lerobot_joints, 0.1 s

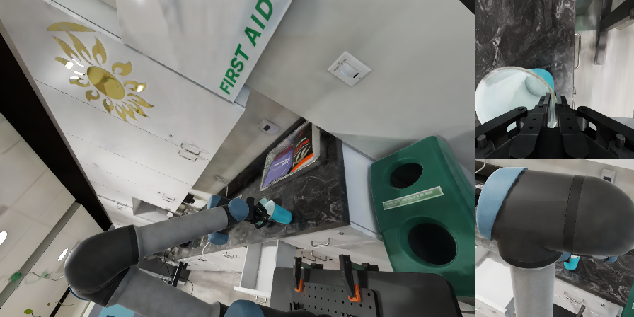R joints -166 -82 135 -149 -92 104, 383 223 314, 12 -1 -99, -99 0 -12, 6. Camera 59 -550 767, 57 79 -22, 24 -42 -88
{"j1.pos": -166.1, "j2.pos": -81.6, "j3.pos": 134.5, "j4.pos": -149.4, "j5.pos": -92.0, "j6.pos": 103.8, "grip.pos": 7}

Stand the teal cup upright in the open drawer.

{"j1.pos": -165.9, "j2.pos": -86.9, "j3.pos": 133.4, "j4.pos": -143.2, "j5.pos": -92.0, "j6.pos": 104.1, "grip.pos": 7}
